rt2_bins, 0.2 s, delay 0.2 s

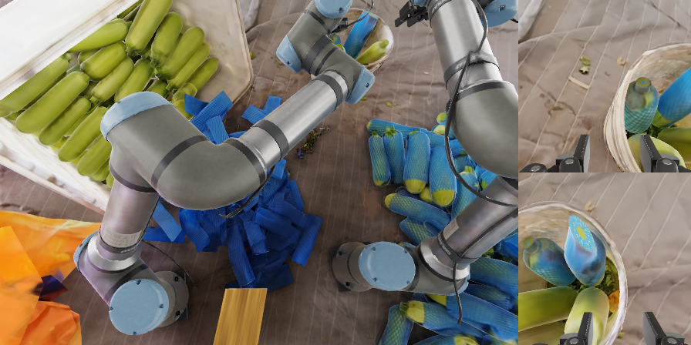R 709 -545 299, 32 17 -93, 9 -98 -15, 46. L 700 -265 287, 54 -27 -80, -15 -96 22, 46. Camera 49 69 920, 32 -11 -94, -15 -99 7

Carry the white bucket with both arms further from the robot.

0 124 127 132 128 128 128 120 124 131 132 128 128 128 120
